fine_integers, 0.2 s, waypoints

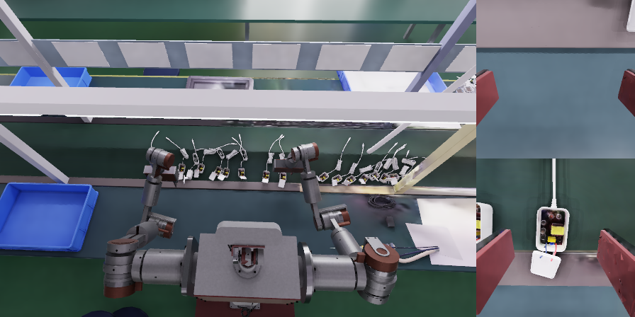R 552 -199 86, 21 0 -98, 0 -100 0, 58. L 465 427 87, -2 1 -100, 0 -100 -1, 84. Camera -127 9 1393, 50 3 -86, 4 -100 -2
55180,-19923,8566,-31205,46,-3330,5800,46462,42687,8663,-31279,-26,261,8400

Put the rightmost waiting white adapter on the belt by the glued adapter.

55231,-19839,8146,-31221,144,-3321,5598,46462,42687,8663,-31282,-39,240,8400
